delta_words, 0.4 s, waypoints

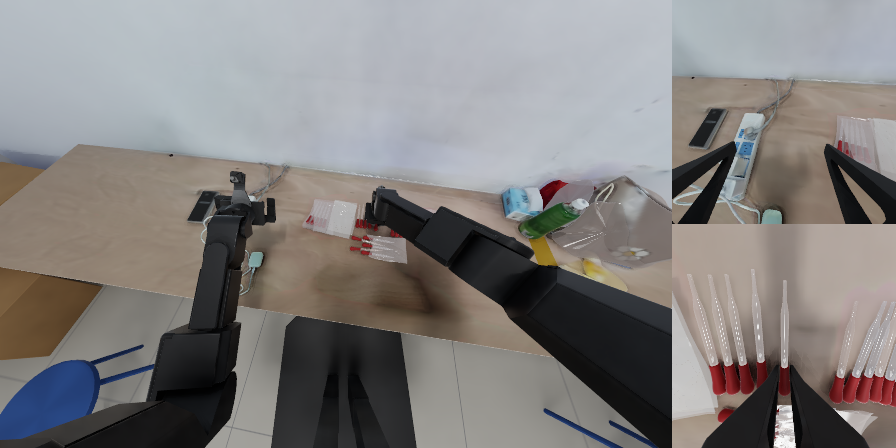R 150 631 363, 3 100 5, 99 -2 -15, 12. L -247 446 335, -9 54 84, 99 13 2, 99. Base. Camera 643, -1 87 50, 100 1 0

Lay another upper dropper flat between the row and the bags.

R left 8 up 3 away 2 tipaway 0 open 1 L right 0 tipaway 0 B500500500
